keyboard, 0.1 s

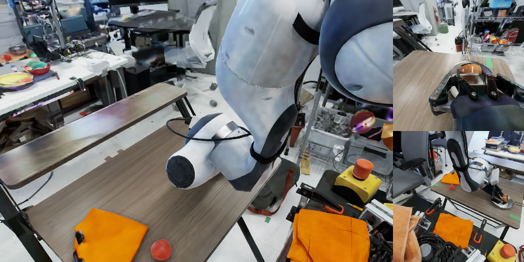R 96 531 658, 38 49 78, 90 0 -44, 60. Camera 562, 0 56 83, 100 0 0

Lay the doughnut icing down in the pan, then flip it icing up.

> x40
